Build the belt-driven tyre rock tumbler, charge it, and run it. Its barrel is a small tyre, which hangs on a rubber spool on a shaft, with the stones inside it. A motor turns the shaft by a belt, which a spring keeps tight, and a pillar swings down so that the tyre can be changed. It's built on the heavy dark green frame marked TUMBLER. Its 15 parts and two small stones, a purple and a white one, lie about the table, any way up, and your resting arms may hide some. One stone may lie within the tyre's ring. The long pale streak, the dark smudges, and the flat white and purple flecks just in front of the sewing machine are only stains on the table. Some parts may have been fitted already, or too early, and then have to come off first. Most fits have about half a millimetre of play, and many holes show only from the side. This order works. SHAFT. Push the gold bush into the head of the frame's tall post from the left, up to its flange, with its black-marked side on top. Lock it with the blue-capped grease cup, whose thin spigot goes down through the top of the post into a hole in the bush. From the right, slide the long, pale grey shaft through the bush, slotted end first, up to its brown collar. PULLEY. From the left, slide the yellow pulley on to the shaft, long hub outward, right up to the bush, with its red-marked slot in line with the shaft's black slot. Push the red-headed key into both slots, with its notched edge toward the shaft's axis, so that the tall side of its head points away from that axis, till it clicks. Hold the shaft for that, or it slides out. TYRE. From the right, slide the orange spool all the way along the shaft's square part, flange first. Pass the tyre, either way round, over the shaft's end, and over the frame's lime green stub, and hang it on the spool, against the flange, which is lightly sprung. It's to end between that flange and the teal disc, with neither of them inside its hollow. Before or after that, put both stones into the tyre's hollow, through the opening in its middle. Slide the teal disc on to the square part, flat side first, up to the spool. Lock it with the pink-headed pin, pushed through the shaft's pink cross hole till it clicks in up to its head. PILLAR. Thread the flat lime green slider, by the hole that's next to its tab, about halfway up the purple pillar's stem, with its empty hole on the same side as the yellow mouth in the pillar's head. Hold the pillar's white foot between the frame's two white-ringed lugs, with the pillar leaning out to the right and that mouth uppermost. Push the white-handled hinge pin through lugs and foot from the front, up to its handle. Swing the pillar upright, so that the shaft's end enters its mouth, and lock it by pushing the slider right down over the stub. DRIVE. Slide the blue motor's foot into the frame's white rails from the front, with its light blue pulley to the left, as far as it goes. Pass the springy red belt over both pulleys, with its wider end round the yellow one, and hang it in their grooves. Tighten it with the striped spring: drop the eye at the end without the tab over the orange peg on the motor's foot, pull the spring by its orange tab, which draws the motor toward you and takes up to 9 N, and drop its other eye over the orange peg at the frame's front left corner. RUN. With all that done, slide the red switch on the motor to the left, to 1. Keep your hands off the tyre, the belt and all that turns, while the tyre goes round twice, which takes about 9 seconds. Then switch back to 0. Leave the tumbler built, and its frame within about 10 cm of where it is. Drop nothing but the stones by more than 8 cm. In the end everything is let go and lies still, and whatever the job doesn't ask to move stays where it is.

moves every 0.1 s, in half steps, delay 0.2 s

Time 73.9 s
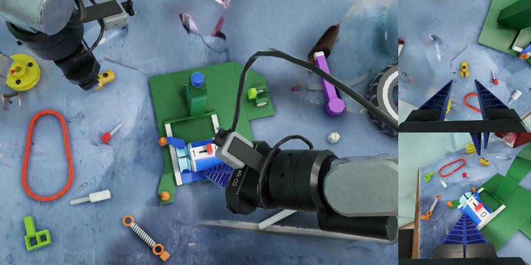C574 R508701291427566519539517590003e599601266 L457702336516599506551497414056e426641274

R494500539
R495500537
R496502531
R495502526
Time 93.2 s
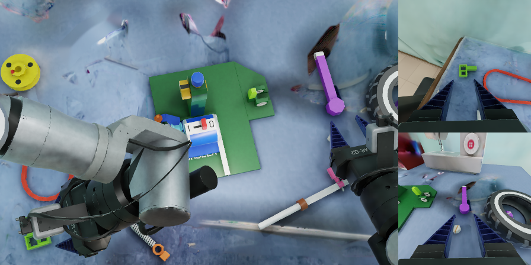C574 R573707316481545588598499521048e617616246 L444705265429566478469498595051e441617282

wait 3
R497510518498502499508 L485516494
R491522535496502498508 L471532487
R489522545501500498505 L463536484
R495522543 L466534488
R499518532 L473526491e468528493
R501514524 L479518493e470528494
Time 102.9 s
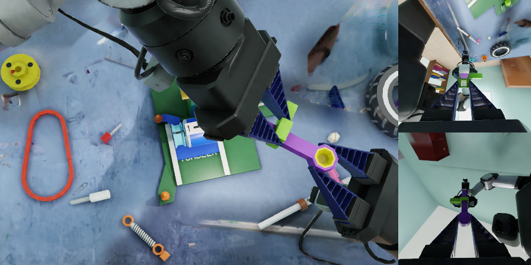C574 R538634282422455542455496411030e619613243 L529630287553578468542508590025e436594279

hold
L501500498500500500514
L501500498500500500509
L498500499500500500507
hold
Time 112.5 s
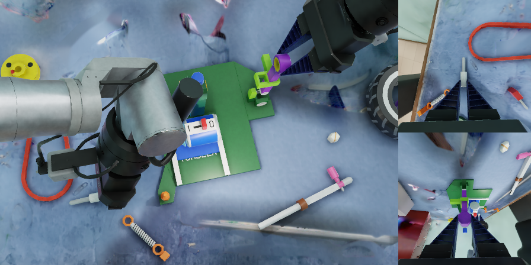C574 R539679329453587488522499403030e586610276 L463709281461587470481524595015e436613281

L547402511513526495500
L564394514516534494500
L584400518521544492500
L594412520524552490500
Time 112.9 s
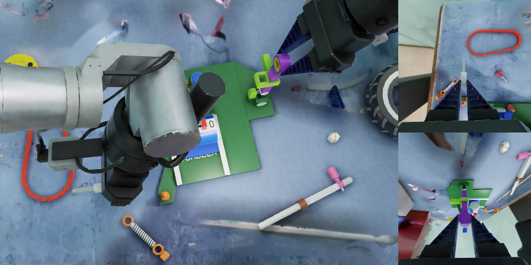C574 R539679329453587488522499403030e586610276 L471690283460590484497517599015e439602281

L604436522525558491500
L606454526528558490500
L609482525526560489500
L611500525526560489500
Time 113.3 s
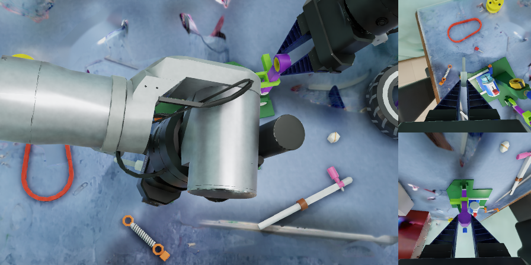C574 R539679329453587488522499403030e586610276 L492676288467593516536497593015e451593279

Re503498497 L563506510515534495500e532524503
Re503498497 L515500500504508500500e504534510
Re503498497 Le493530510
L547524511509524495500
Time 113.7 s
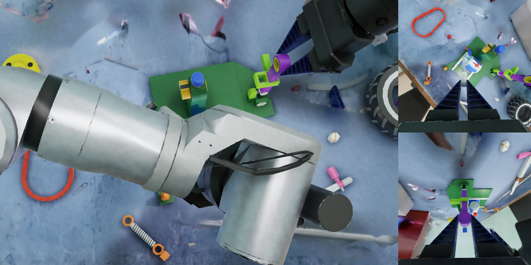C574 R539679329452587488522499403030e586610276 L506676292477591534558485580015e459594278

Re503498497 L547524511509524495500e519524502
Re503498497 L514514497502510501500e507526505
Re503500497 Le495526507
L546524509510524496500
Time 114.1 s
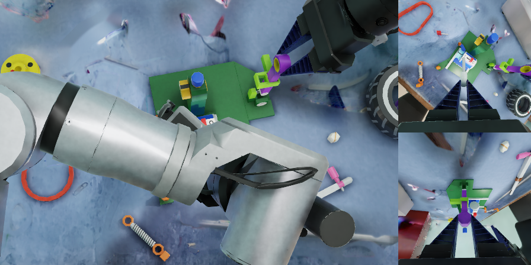C574 R539679329453587488522499403030e586610276 L512679294483590540566480572015e461599279

Re503500497 L545522511510524496500e514526502
L552548511510530496500
Re503500497 L537536516509522495500e510532502
L547558511512530498500
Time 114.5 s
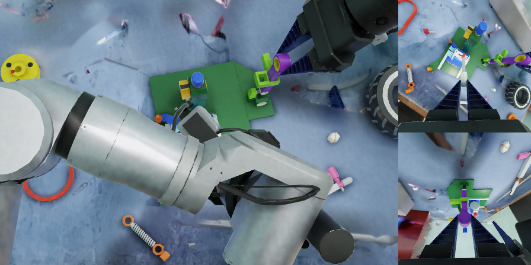C574 R539678329453587488522499403030e586610276 L521683297494587550576472558015e463605279

L569578532518538493500
L570604530518540494500
L548594536514530497500
L536584533509524499500
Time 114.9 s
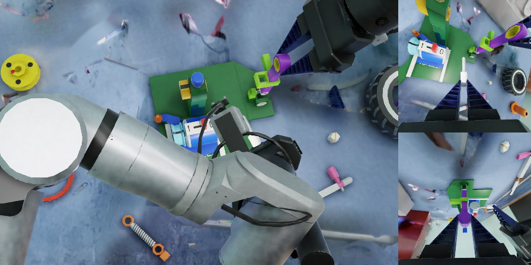C574 R539679329453587488522499403030e586610276 L535698302512580559586462534015e467614279

L520558530507516499500
L510542522504510500500
L504522510
L498508504
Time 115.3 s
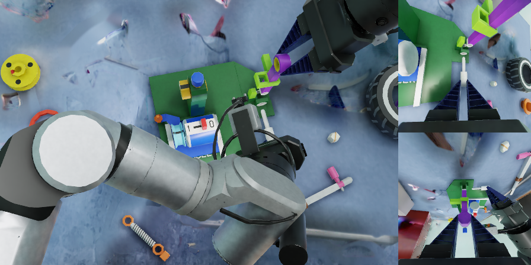C574 R539679329453587488522499403030e586610276 L541710308521577561589460520015e469622278

hold
hold
R501504494508502501490
R503506488516502503490
R503508482518500503490
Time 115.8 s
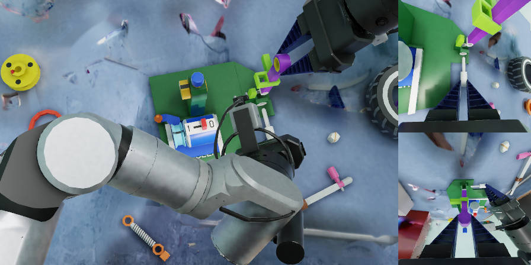C574 R539679329452587491521501402030e589610274 L541711308521577561589460520015e469623278

R499508482516500504490
R500510485512500503490
R500510489510500502490
R497508492
